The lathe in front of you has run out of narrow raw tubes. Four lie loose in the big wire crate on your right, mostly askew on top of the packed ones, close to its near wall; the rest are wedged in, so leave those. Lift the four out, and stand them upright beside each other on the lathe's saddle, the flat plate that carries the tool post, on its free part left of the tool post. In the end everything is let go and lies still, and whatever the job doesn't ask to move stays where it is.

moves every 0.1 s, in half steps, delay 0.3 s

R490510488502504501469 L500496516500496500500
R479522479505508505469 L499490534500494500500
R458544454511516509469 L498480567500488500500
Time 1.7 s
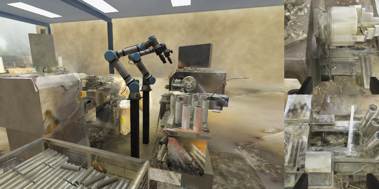C513 R565513679549586488474502403088 L609518838545588484473497404088

R441558440516522512484 L499474585500484500500
R423580418520530513500 L499472606500478500500
R412590408521536515500 L500474610500478500500
R404596402519538515500 L499474615500478500500
R402596403519538515500 L500476612500480500500
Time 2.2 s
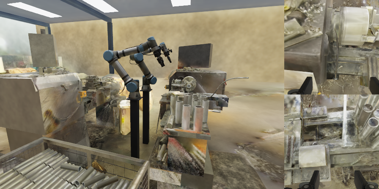C513 R554523669542590491461509408057 L609514853546588489482497402088

R400596403516538512500 L501476614500480500500
R400596403516538512500 L501478614500480500500
R398596404513538511500 L499480615500480500500
R397596406513536511500 L499482615500480500500
R395594407511536511500 L502482616500480500500
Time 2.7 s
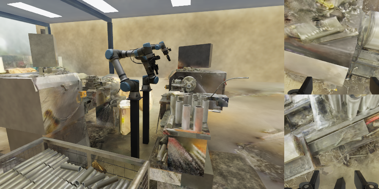C513 R532545646529595493434515427057 L609508879547588497499497400088

R395594407511534511500 L502482616500480500500
R395594407509534510500 L502484616500480500500
R393594408508534508500 L500484616500482500500
R392594410508532508500 L502486616500482500500
R392594410508530508500 L502486616500482500500
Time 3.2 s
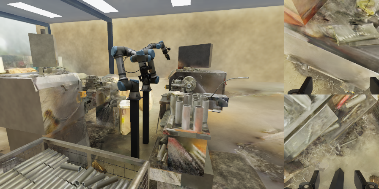C513 R508567624519598495415514450057 L609504906547588505515497401088

R391592408506530507500 L502488618500480500500
R393590408504530507500 L502490618500480500500
R391592408504528507500 L502492618500482500500
R393592410504526507500 L502492616500482500500
R392594410504526505500 L500492616500482500500
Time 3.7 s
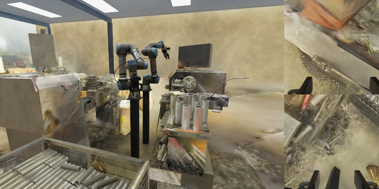C513 R483588604513599496404511474057 L609501932546588511530497405088

R391592408502526506500 L502492616500482500500
R391594408502526506500 L501494608500484500500
R391594408502524506500 L503496599500486500500
R393596410501524504500 L501498577500488500500
R392594410499524504500 L501498562500492500500
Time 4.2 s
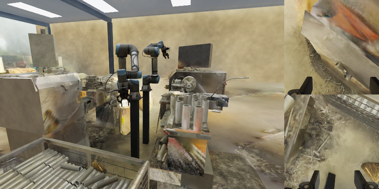C513 R458609583507600497400507494057 L610499958544588518542497409088

R393594410499524504500 L499498540
R391596408499522504500 L499500532500496500500
R393598410499522504500 L500500515
R393598410497522505500 L500500508
R396598411497522505500
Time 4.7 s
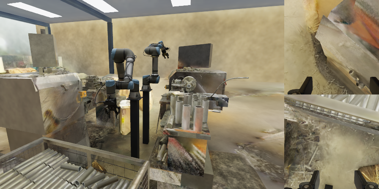C513 R434631561503600496401503513057 L610499971543588520548497412088

R393598410497520505500
R401598416497518503500
R405596421495518504500
R429586441497514503500
R446574457497512503500
